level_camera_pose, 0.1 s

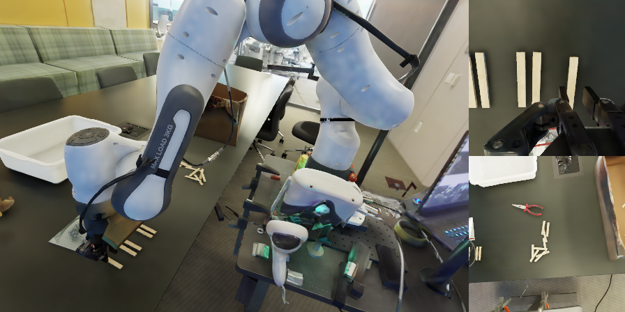R -236 565 375, -1 100 -1, -36 -1 -93, 22. Camera 599, 8 51 86, 99 -16 0
R441641344499600499464499407022

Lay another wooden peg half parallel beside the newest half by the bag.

R445632354500600500476500403021
